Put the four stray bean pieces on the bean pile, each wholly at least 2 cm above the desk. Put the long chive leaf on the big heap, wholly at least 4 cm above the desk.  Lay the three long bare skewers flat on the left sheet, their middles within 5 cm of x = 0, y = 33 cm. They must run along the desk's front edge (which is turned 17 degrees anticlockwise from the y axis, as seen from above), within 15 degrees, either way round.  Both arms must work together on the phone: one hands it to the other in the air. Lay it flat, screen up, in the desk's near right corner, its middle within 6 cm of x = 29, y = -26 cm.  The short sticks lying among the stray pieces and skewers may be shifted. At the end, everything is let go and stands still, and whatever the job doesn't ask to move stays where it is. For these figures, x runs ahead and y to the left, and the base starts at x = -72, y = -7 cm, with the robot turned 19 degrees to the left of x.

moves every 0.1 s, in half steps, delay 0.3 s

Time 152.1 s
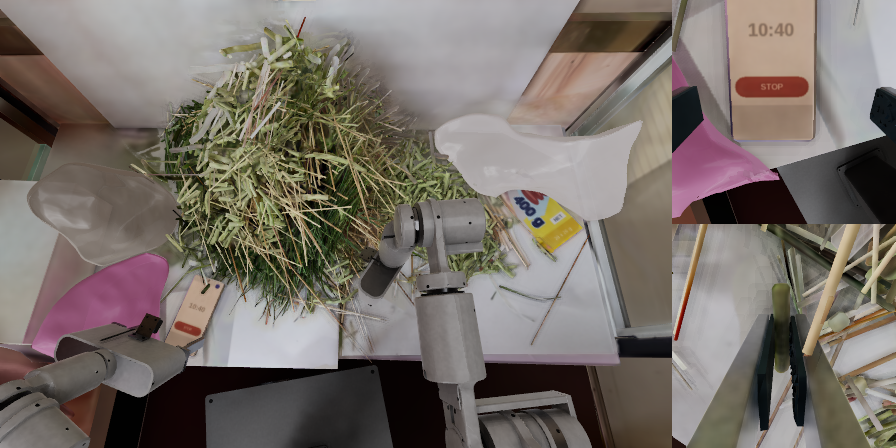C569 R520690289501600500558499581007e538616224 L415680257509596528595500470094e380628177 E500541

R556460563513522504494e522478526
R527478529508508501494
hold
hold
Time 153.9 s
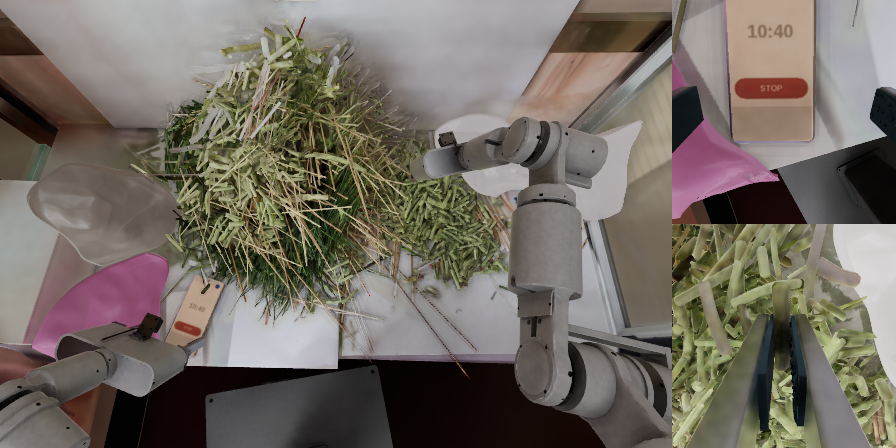C569 R547671344491591540597500522007e553600244 L415680257509596528595500469094e380628177 E500541

R500516500
R500516500
R500514500
R500514500
R502512500
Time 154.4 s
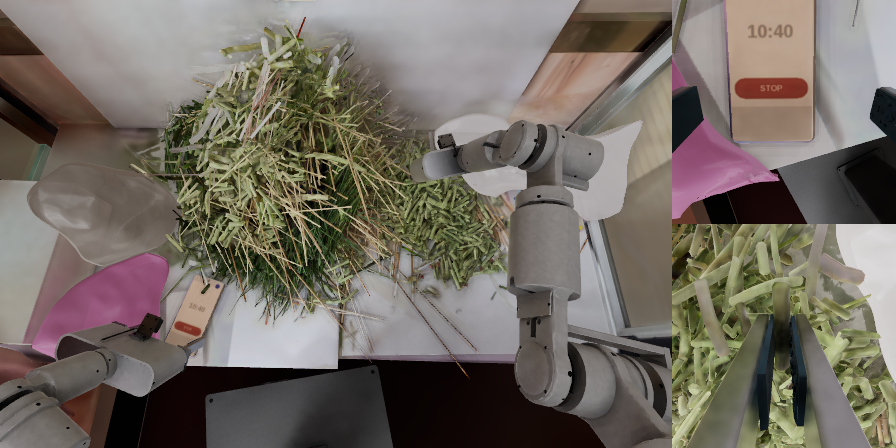C569 R547673344491591540598500522007e553601243 L415680257509596528595500469094e380628177 E500541

R500508500
R500504500500500498516
R500502500500500498516
R500500500500500500510
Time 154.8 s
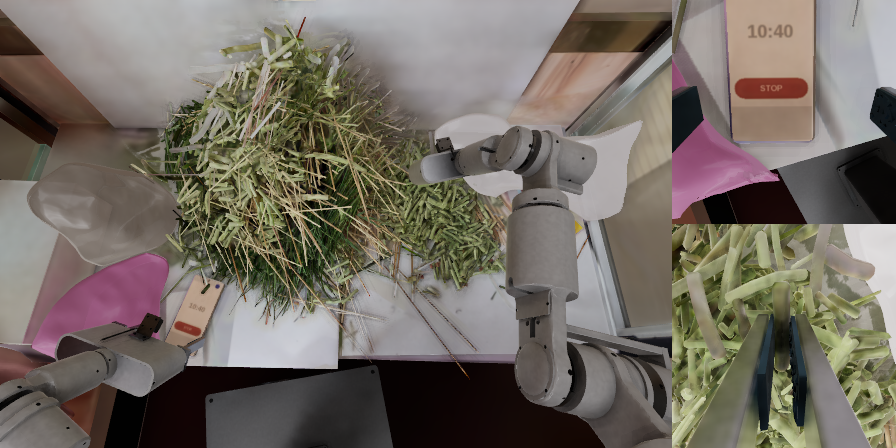C569 R547676344491591540598500522007e553601243 L415680257509596528595500469094e380628177 E500541

hold
hold
hold
R500488500
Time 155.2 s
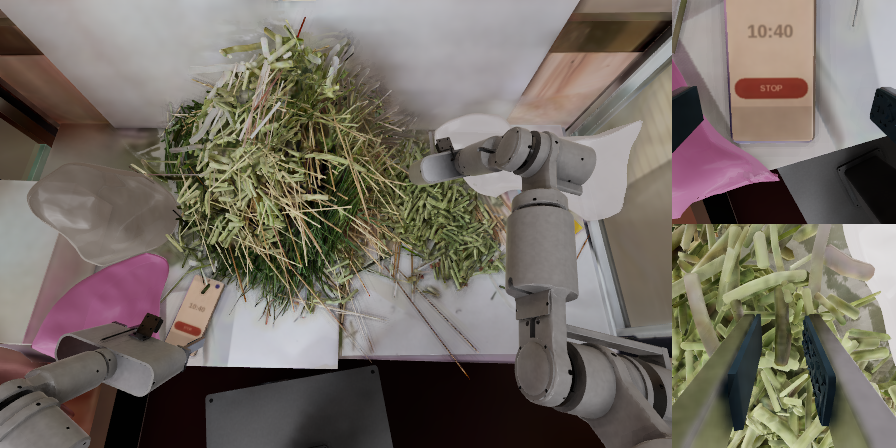C569 R547676345491591540598500522022e553601243 L415680257509596528595500469094e380628177 E500541

R500476500
R502476498500498500508
R500480500500500500508
R500490500
hold
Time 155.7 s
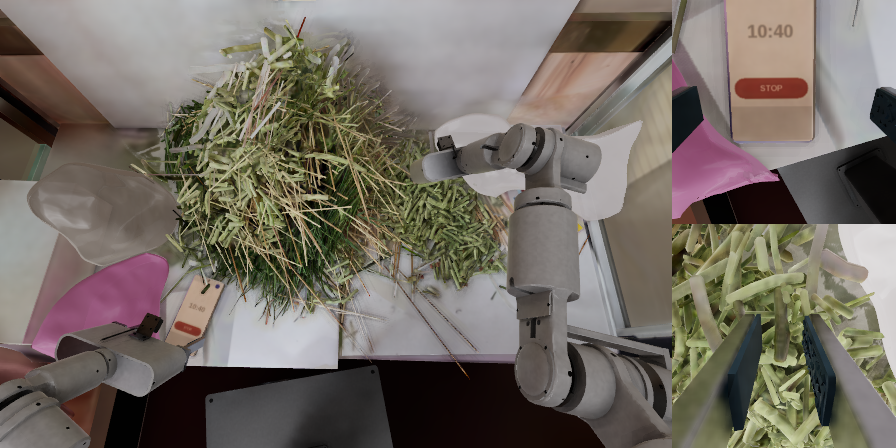C569 R547674344491591540597500522024e553601243 L415680257509596528595500469094e380628177 E500541

hold
hold
Re500496502
R504500499498506502500e498498502
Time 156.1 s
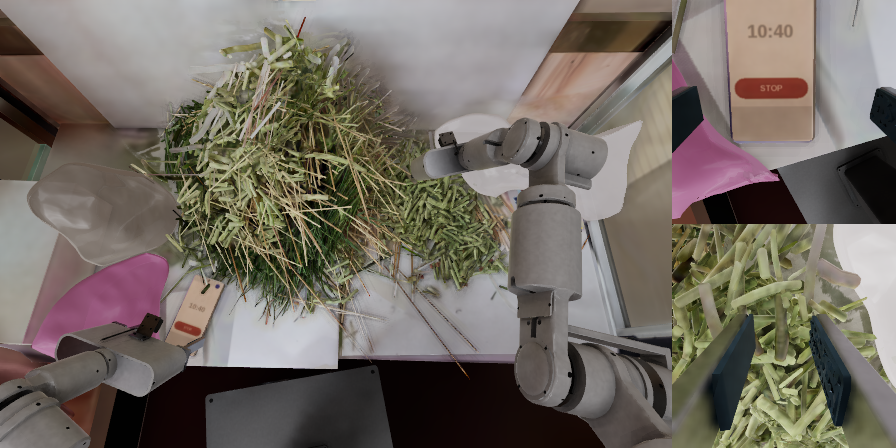C569 R547671345491591540597500522030e553601243 L415680257509596528595500469094e380628177 E500541

R511502496497514504500e496498501
R517502495497520504500e492504497
R522506492495528503500e489504496
R526506488495534505500e487504496
R533508483497538506500e483508493
R538510478495544507500e481510491
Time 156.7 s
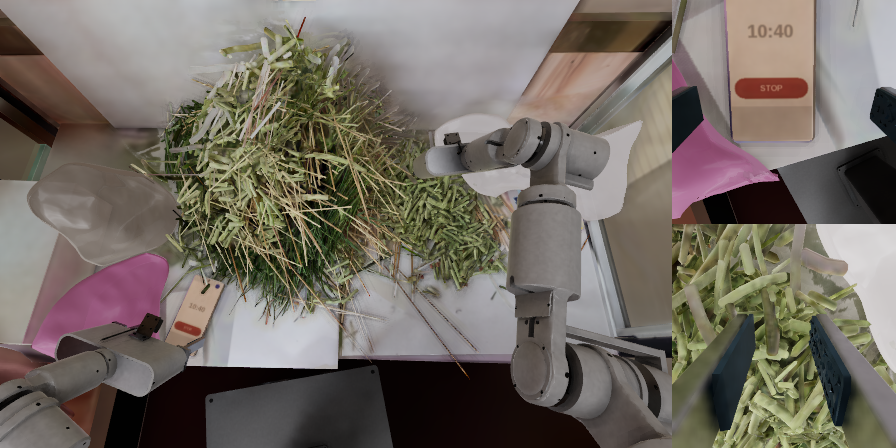C569 R550672344494592539599502510030e552601243 L415680257509596528595500469094e380628177 E500541

R543514473495548507500e481506493
R548514468495552505500e479508490
R552518460493556505500e479506490
R555520453493560505500e479506492
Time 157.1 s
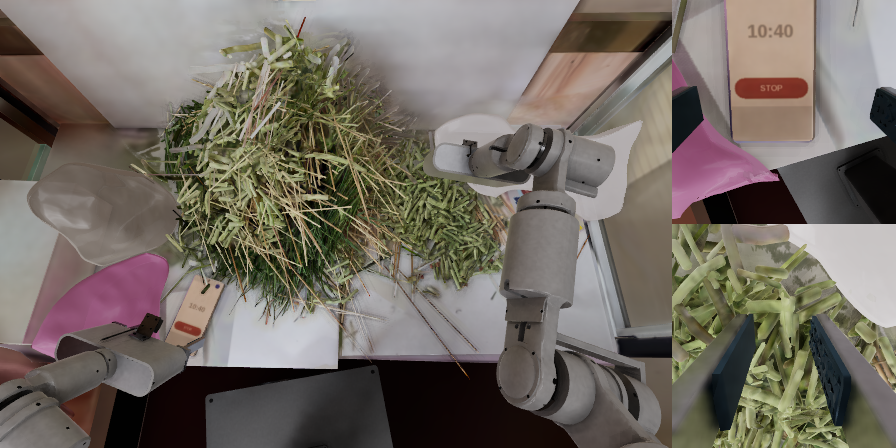C569 R558674340501593537597507479030e549602242 L415680257509596528595500469094e380628177 E500541

R560522446495562505500e479508490
R560526437493562503500e478508488
R559528429493564503500e479506490
R558526423494564501500e480506488
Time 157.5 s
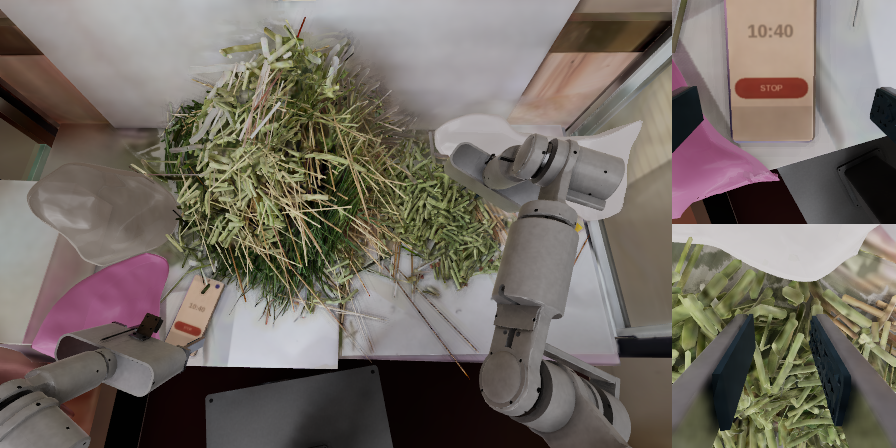C569 R569677331513595530578509439030e544603240 L415680257509596528595500469094e380628177 E500541

R557526417494562499500e480506488
R554524414494560497500e482506489
R548524411493560495500e484506489
R546520411493556493500e485504491
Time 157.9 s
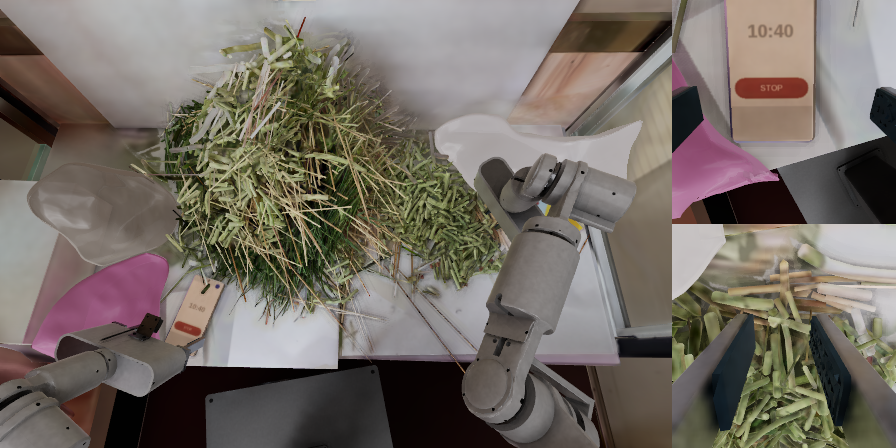C569 R582682316523596517540507409030e540605238 L415680257509596528595500469094e380628177 E500541

R541516414495550493500e484504489
R533516416495546493500e486504489
R528512424493540493500e489504492
R522510433495532493500e491502494
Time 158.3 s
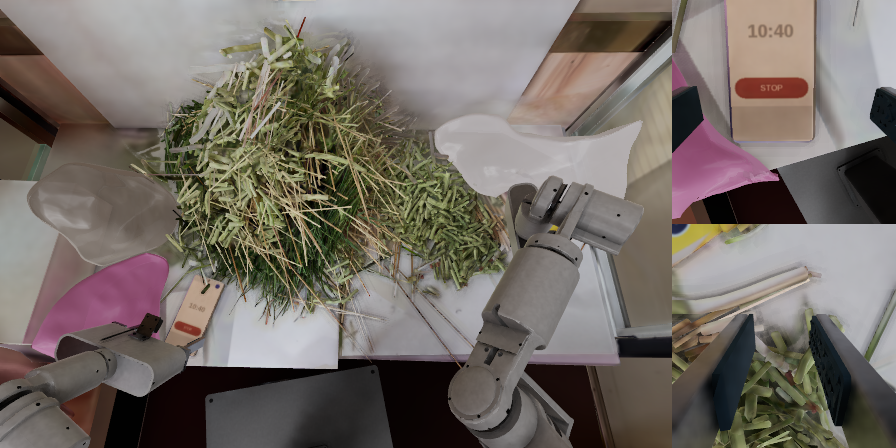C569 R592687297531595502498502400030e536606236 L415680257509596528595500469094e380628177 E500541

R518506446497526493500e491502494
R511506461497520495500e494502497
R508502477498510498500e498500500
R504500490e498500500
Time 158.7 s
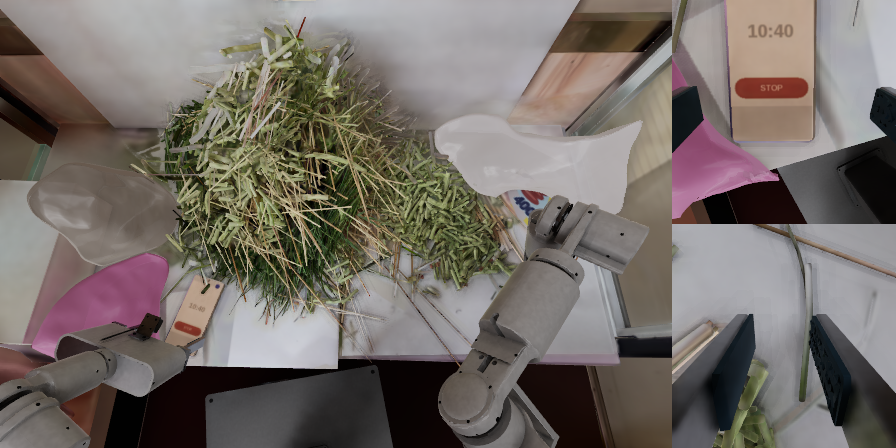C569 R598689282535593489470500405030e534607234 L415680257509596528595500469094e380628177 E500541

hold
hold
hold
hold
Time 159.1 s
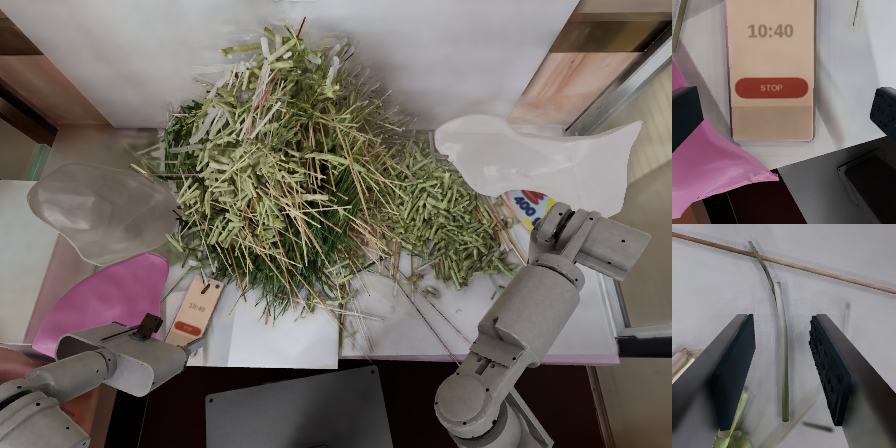C569 R599689278536592486463500407030e533607233 L415680257509596528595500469094e380628177 E500541

R500508500e509508497
R498524500e523524486
R500526498e527528484
R503514496e516514493
R502504498
hold
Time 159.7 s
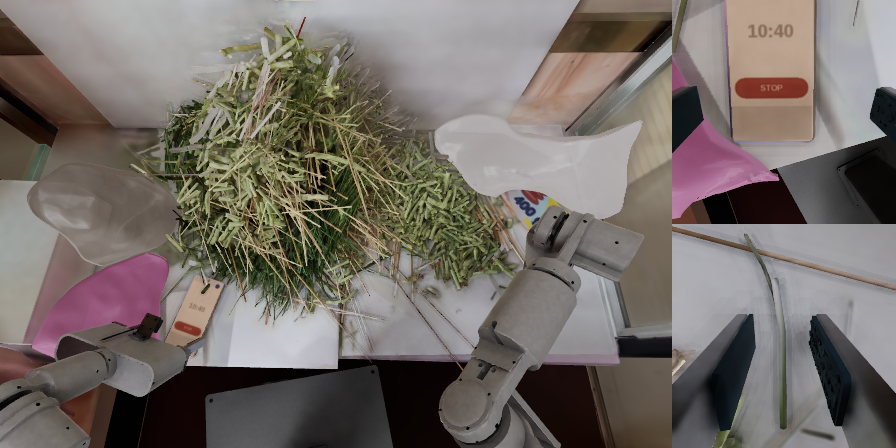C569 R599692277536592486464500407030e535610232 L415680257509596528595500469094e380628177 E500541

hold
hold
R500502502500500500485
R501506506500500500485
R501510504500500500492
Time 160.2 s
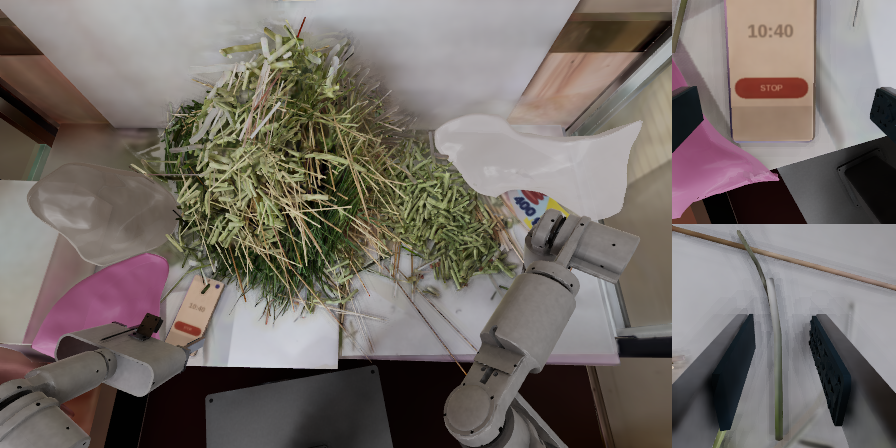C569 R599693277536592485464499407030e536611231 L415680257509596528595500469094e380628177 E500541

R502510502e517510495
R500508500e517512493
R502508498
R500506500
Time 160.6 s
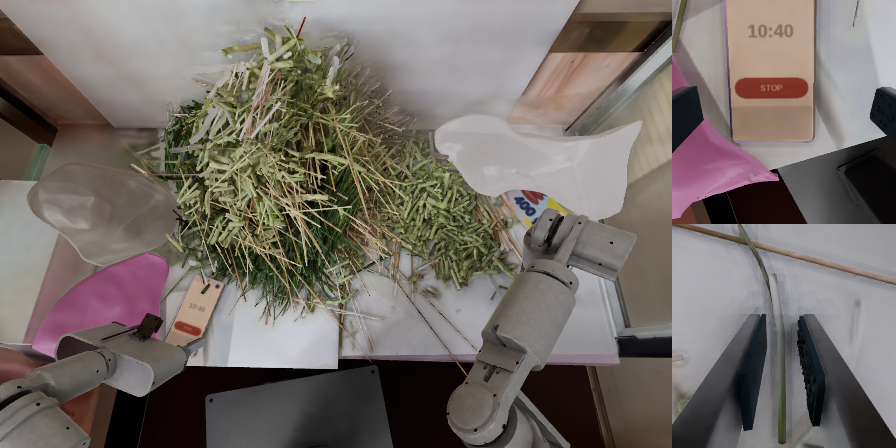C569 R599695278536592485463500407016e537611231 L415680257509596528595500469094e380628177 E500541

hold
R500502500
R502504500
R502502500500500500485
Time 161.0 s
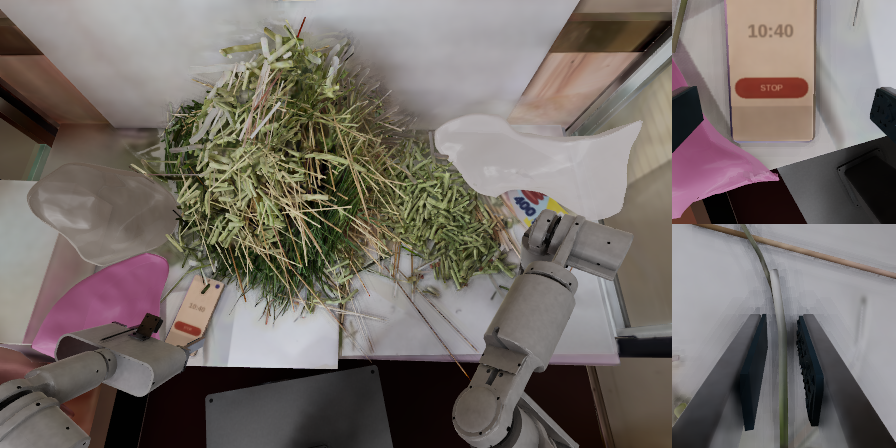C569 R599696278536592485463499407016e539613230 L415680257509596528595500469094e380628177 E500541

R500500500500500500485
R500500500500500500495
hold
hold
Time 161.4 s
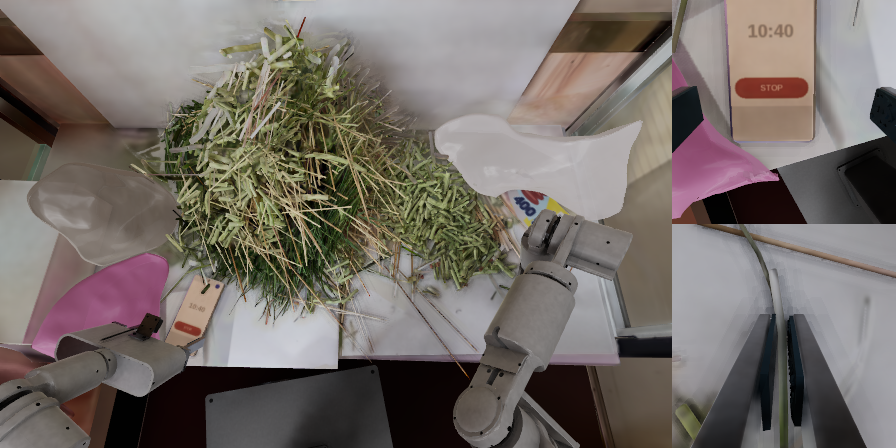C569 R599696278536592485464500407003e539613230 L415680257509596528595500469094e380628177 E500541

hold
R500490500
R500480500
R500474500
R498474500
R498476500
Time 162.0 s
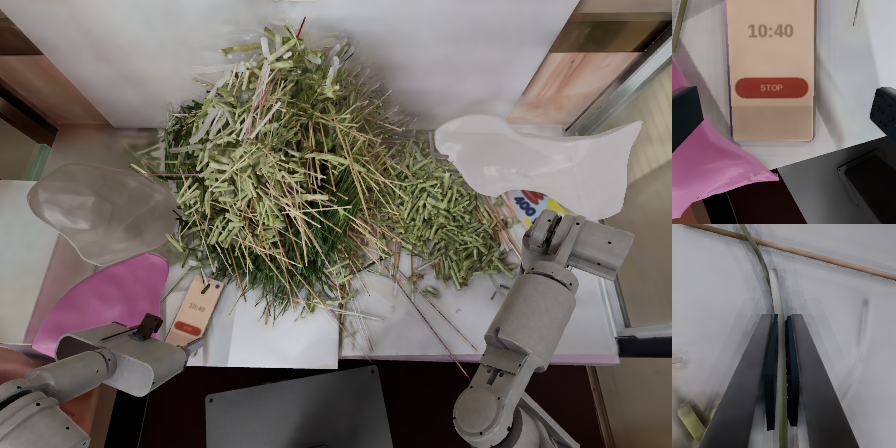C569 R600695278536592485463500407003e539613230 L415680257509596528595500469094e380628177 E500541

R500488500e506504499
Re509504497
hold
hold
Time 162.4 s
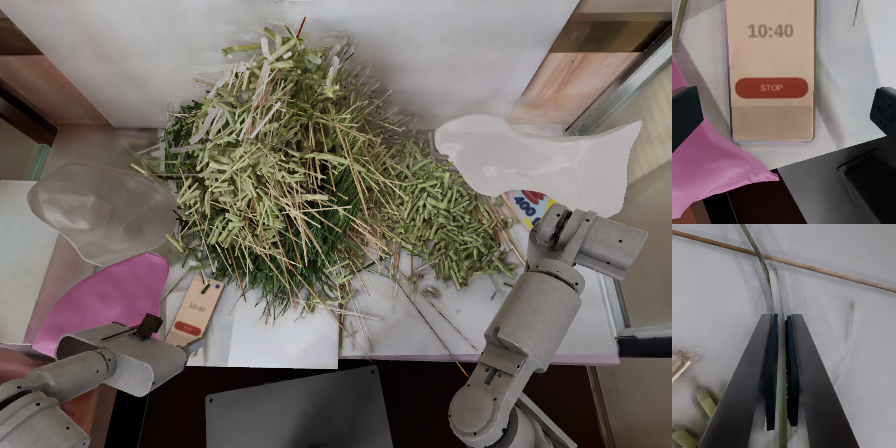C569 R599690278536592486463500407003e538612230 L415680257509596528595500469094e380628177 E500541

hold
R484492524502494502498e499492508
R440468587508476510498e492472523
R382430662517450519498e483448542
R331384712526428523498e474424554
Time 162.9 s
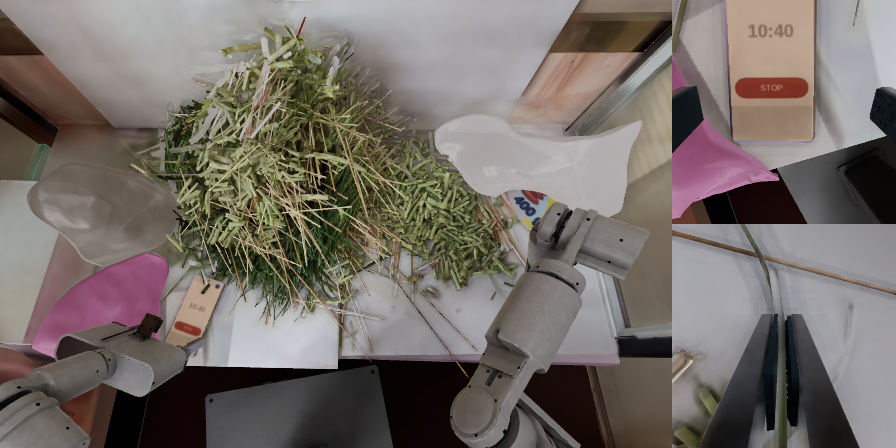C569 R599690279536592486464500407003e538611231 L415680257509596528595500469094e380628177 E500541

R292336728531412520498e470406558
R370390632521448510498e482440533
R364368616521444506498e482432531
R300304639528414503498e478398541
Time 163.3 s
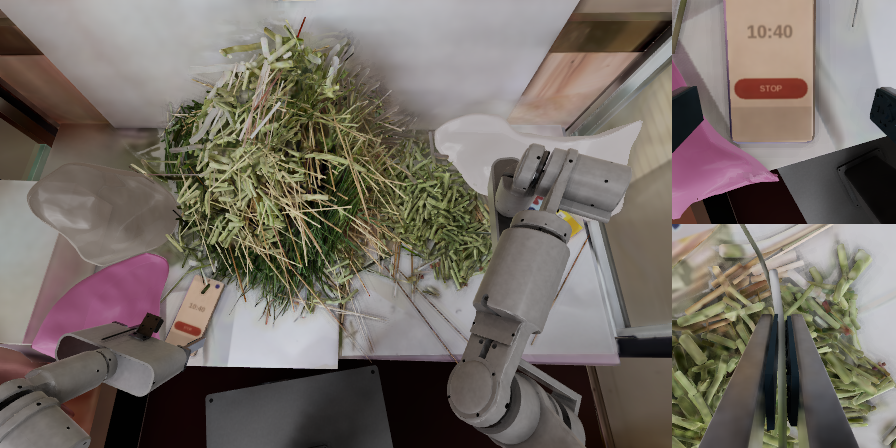C569 R572672313524596511505511401003e535600239 L415680257509596528595500469094e380628177 E500541

R366354594522446502498e485428528
R382364563521448496498e486432520
R343322561526426488498e484410522
R343306551529430487498e484398520
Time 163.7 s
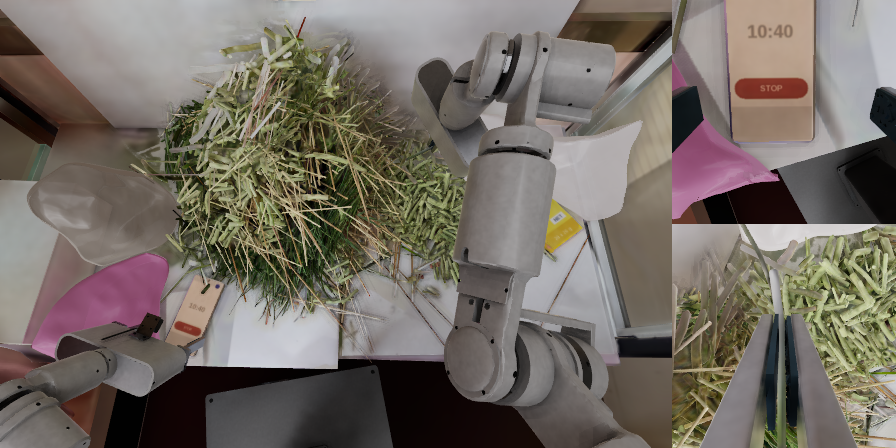C569 R537640342507593536550528418003e531583247 L415680257509596528595500470094e380628177 E500541

R392360524521450485498e490420510
R439416510512470490498e495450505
R477468504505488497498e498478502
R496494501
